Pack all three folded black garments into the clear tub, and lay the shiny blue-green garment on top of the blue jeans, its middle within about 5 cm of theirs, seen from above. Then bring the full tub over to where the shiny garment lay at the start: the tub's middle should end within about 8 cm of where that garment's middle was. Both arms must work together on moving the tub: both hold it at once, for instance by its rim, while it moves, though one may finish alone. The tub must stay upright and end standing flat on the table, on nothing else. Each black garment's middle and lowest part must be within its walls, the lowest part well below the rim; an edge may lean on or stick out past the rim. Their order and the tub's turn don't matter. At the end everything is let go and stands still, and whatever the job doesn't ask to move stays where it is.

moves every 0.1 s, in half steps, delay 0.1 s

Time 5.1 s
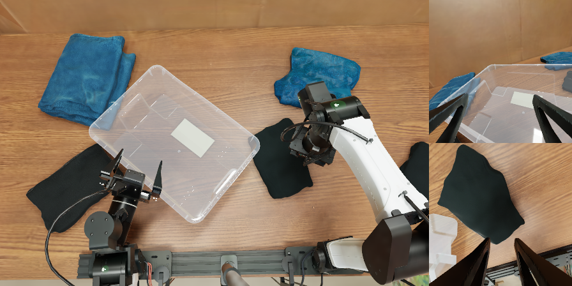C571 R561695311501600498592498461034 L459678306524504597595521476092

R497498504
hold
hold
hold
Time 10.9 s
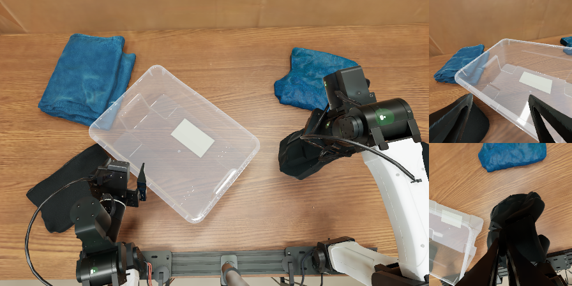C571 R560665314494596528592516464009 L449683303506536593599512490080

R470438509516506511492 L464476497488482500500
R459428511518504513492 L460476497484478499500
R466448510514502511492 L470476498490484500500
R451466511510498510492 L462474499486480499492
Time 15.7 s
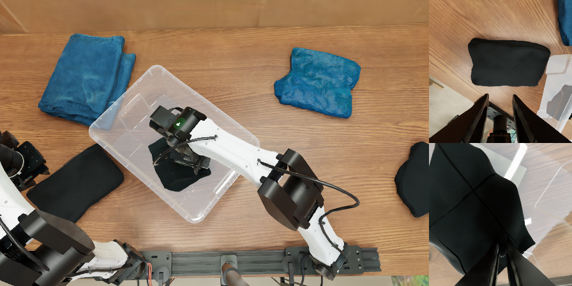C571 R489712311500600500597500474009 L399683292500600500570500571035

R516514501499506496519
R516514499499506494514
R515514497499506494500
R513512498499504496500
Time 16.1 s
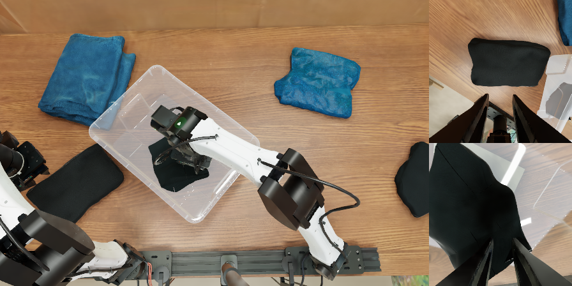C571 R490712311500600499596499473027 L399683292500600500570500571035

R510508500
R506474503504502501500
R504442503507502505500
R501416504509500508500
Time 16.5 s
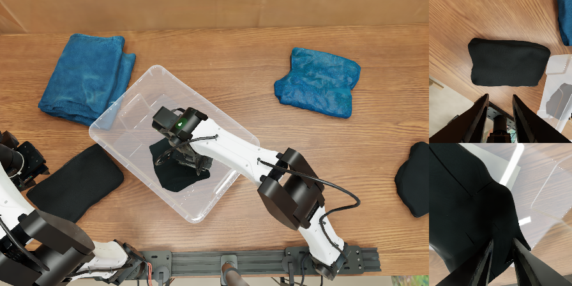C571 R491712310501600499596498472027 L399683292500600500570500571035

R497398508512500512500
R487394514514500515500
R485398516514500515500
R487424514512500512500
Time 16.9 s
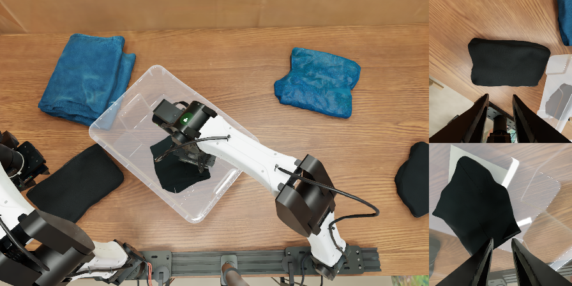C571 R492699310498600501596503472027 L399683292500600500570500571035

R490436512510500510500
R492442509509500508500
R492442511509500508500
R490444510508500510500
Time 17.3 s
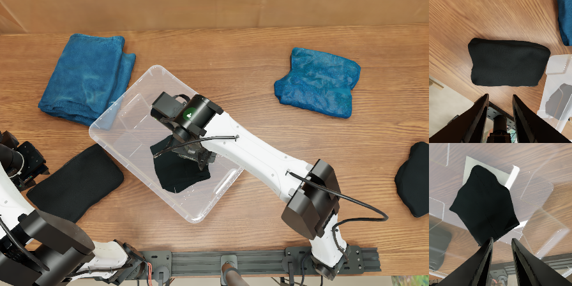C571 R492691310495600504596506472027 L399683292500600500570500571035

R492448509509500508500
R492454509509500508500
R492458509507500507500
R492460509507498507500
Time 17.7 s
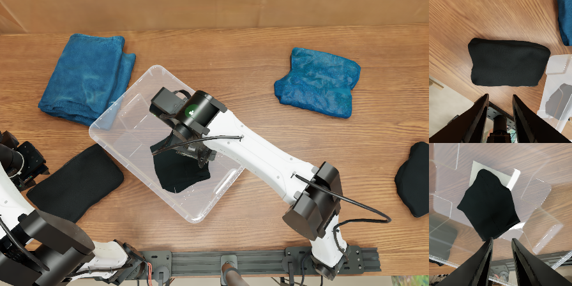C571 R491686310493600505596508472027 L399683292500600500570500571035

R492460509507498507500
R493462507507498507500
R495466507507498505500
R495472505505498505500
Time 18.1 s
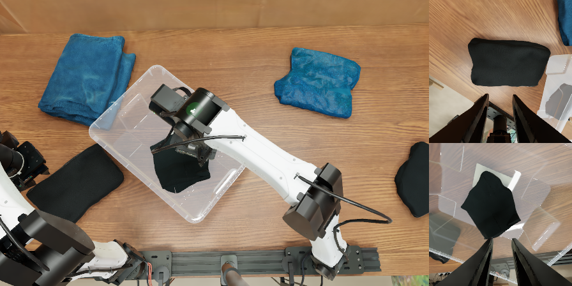C571 R491684311492599506595510471027 L399683292500600500570500571035

R495476505505498505500
R495476507505498505500
R493476507505498505500
R493476507505498505500
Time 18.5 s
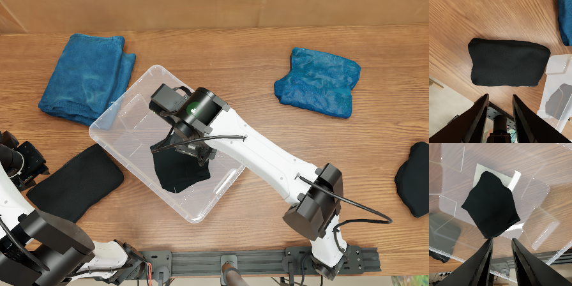C571 R491683311491599507595510472027 L399683292500600500570500571035

R495484505
R500492502
R500496500
hold
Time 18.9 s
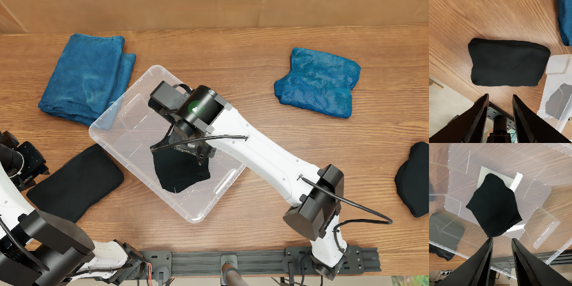C571 R490681311490599508595512472027 L399683292500600500570500571035

hold
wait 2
R524502515502494498500 L500502500500494500500
R549506530505486497500 L498506500500486500500
R572514540505482495500 L498508500500480500500
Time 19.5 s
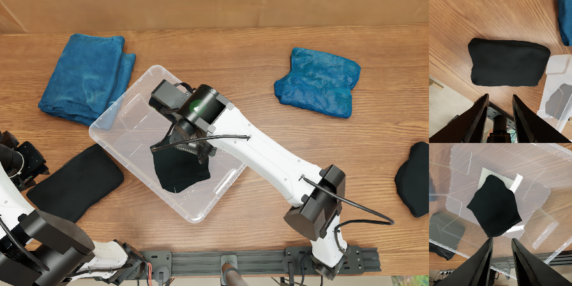C571 R492679313489599509595513473027 L399683292500600500570500571035

R580526541503478492500 L496510499500476500500
R577534537502476490500 L498514498498476498500
R575536534500474488500 L498516498498474498500
R575534532500472488500 L498518500498474498500
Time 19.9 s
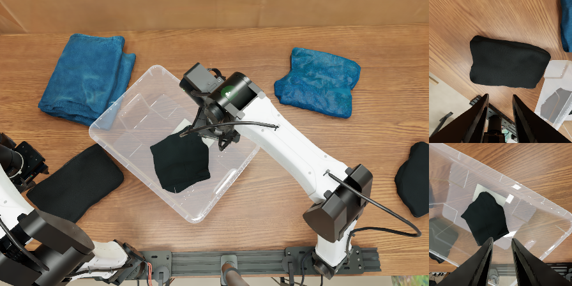C571 R504679321489599513597514481027 L399683292501600500563500578035

R575534534500472490500 L498518500500474500500
R575532534500472490500 L498520500498474498500
R575532534500474490500 L501522496498474498500
R573534532500474490500 L501524494496474497500
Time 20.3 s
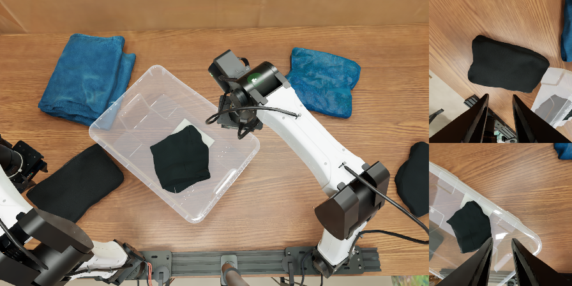C571 R517681329491599514599511491027 L397684293500600500554500584035

R573534532498474489500 L503524494496472497500
R573534532498472489500 L503524494496472497500
R573534534498472489500 L503526494496472497500
R573536532498472489500 L501526494497474495500
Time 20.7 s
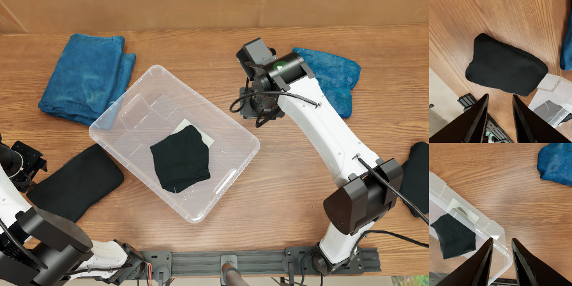C571 R531683337493598516600507503027 L397685293500600501542500591035

R571538532496474491500 L501528492497474495500
R571542532496474491500 L501528494496474497500
R569546533494472491500 L503526494496474497500
R569550533492472490505 L503526494496474497500
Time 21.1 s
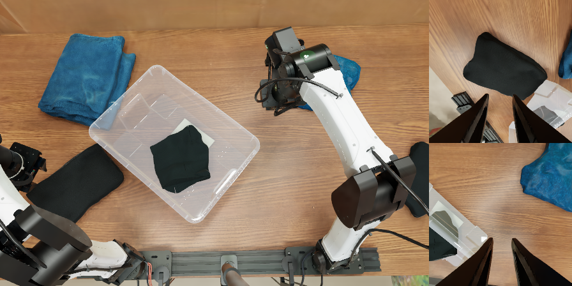C571 R542682343494598519599504511027 L396686293500600500533500595035

R567554535492472490505 L503526494497474495500
R566554541492472490500 L503526492497474495500
R563548546494470491500 L503526492496472497500
R564544549494470491500 L505526495496472497500
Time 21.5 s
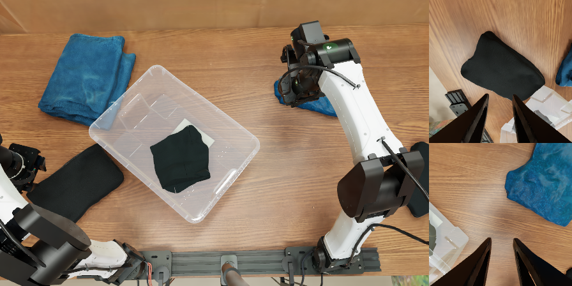C571 R555685349497598518598499522031 L396688293500600500522500598035

R564544549494470491500 L505526495496472497500
R567544547493470493500 L503526494496474497500
R567546543491470492500 L503528492497474495500
R568548541491468492500 L503528492497474495500
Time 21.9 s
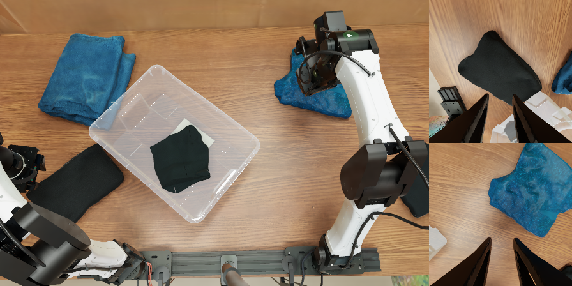C571 R569687358499598519594494535031 L395689293500600500508500600035

R565550543491468492500 L503526492497474495500
R560550540489468494500 L505526493496476497500
R551550534489472496500 L505524493496478497500
R542548528491474496500 L505524493496480497500
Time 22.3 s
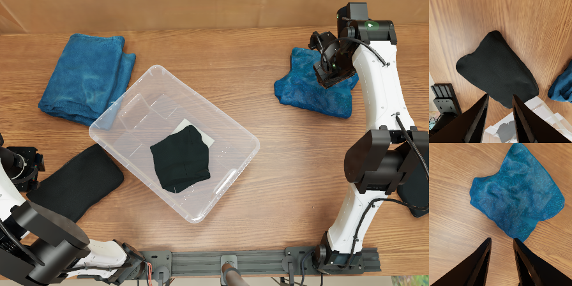C571 R580688364501598519588490547031 L395691293500600500498500600035

R521544518490482498500 L505522493496484497500
R516544515490484500500 L505522493497488495500
R514544515490486500500 L507522493497488495500
R517548515490488500500 L505520493496490497500
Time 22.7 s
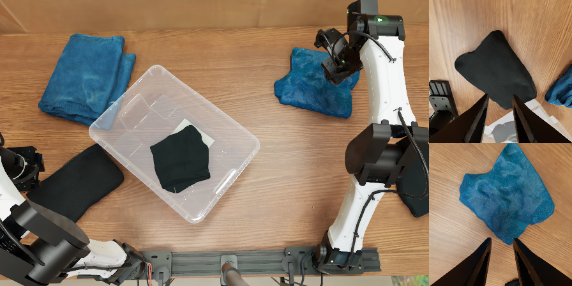C571 R584689367502598519584488553031 L395691293500600500492500600035

R516550511489490502500 L507520493496490497500
R514548511489492502500 L507520493496492497500
R513546508489492502500 L507520493496492497500
R510546510491494502500 L507520493496492497500
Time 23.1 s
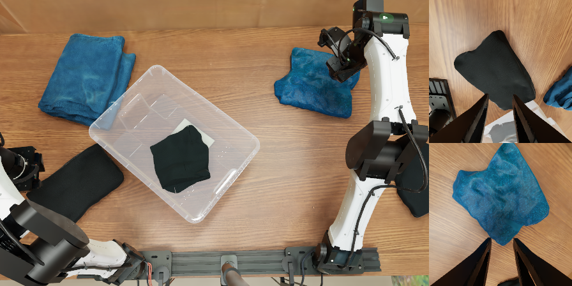C571 R588689369503598520581486557031 L394691293500600500489500599035

R510548510489494502500 L507520493496492497500
R507548507489496504500 L505514493498494498500
R501548504489496504500 L503508496
R498548502489498504500 L500504498
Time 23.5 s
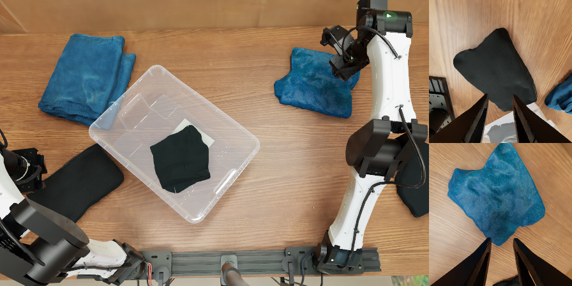C571 R589689370503598520579486559031 L395694293501600499486501599035

R496546501491498504500
R496546501491500504500
R496546501489500504500
R496544499489500504500
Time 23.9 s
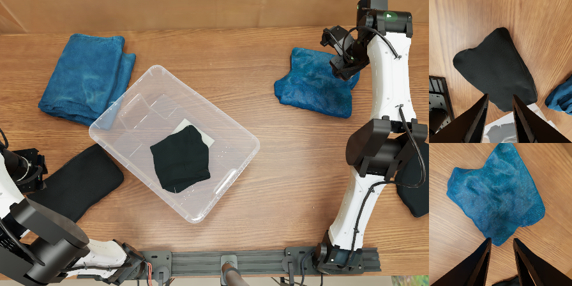C571 R590690370503598519579486560031 L395694293501600499485501599035

R496532499493500505500
R496508499
R498496500
R498496500
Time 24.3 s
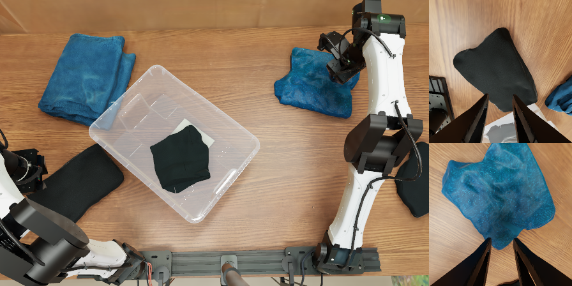C571 R590696370502599515579489560031 L395694292501600499485501599035

R501522506499506504500 L500520500
R506548513497514504500 L502544500500502500500
R507572516493518505500 L505558497
R508596510487522506500 L507562497
R507604505485520505500 L507564497496504497500
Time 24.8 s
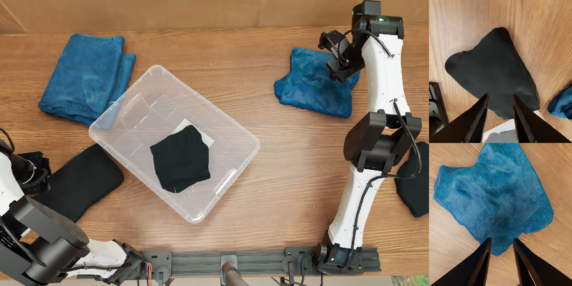C571 R591702374502599515582490556031 L395702293500600501485499599035

R506598501485518505500 L507568497497504495500
R501586492487512504500 L507568497497504495500
R500578488491510502500 L507566497496504497500
R497568481493506503500 L509556494496504497500
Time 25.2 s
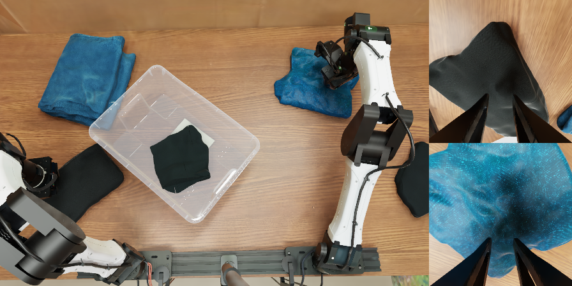C571 R592716375502599511585493552031 L395713293500600501485499599035

R496560477493506503500 L512546492496504497500
R495568471491504502500 L514544488497504495500
R494580464487504502500 L519550487495504495500
R494578464486504501500 L519546485493504493500
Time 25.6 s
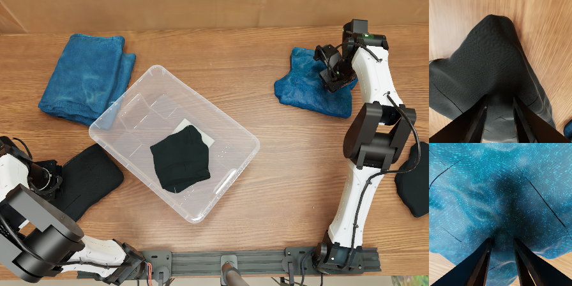C571 R592717375502599516585490551031 L395717293498600502485498599035

R494576464481504503500 L519540485491504492500
R494574466479504502493 L519538485492504490493
R494574466479504502493 L519536485492504490493
R496574467479504502486 L521536486492504490486
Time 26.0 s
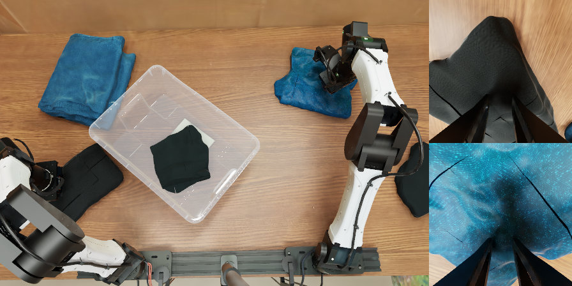C571 R591717375501599517586491551025 L395718293497600503485497599029

R498572467482504501486 L521534486492504490486
R500572469482504501488 L521534486492504490487
R504570470480506498491 L521534486492504490490
R505568471480506496493 L521532486492504490491
